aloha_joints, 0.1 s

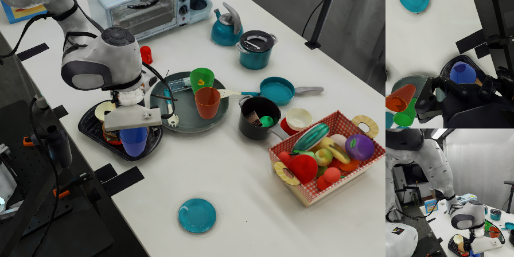R joints 45 11 -53 -156 24 162 -91, 382 -95 78, -1 -4 -100, -88 47 -1, 88. Camera 102 -756 982, 37 51 -78, 81 -58 0
[0.788, 0.195, -0.917, -2.723, 0.412, 2.833, -1.597, 1.00]

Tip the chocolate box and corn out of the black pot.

[0.951, -0.039, -1.189, -2.764, -0.080, 2.761, -1.240, 1.00]
